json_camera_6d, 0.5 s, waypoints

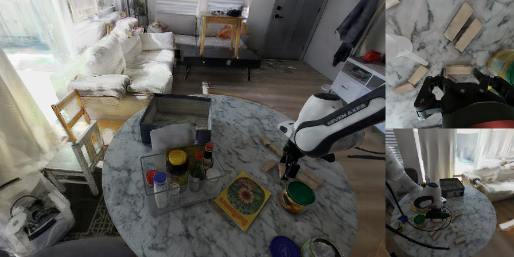R 369 172 762, -7 79 62, -28 58 -77, 89. Camera 600, 7 -78 -63
{"arm": {"position": [0.369, 0.172, 0.762], "rotation": [0.959, 0.223, -0.177, -0.276, 0.577, -0.768], "gripper": 0.089}}

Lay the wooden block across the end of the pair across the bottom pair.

{"arm": {"position": [0.369, 0.177, 0.768], "rotation": [0.959, 0.225, -0.171, -0.274, 0.588, -0.761], "gripper": 0.088}}
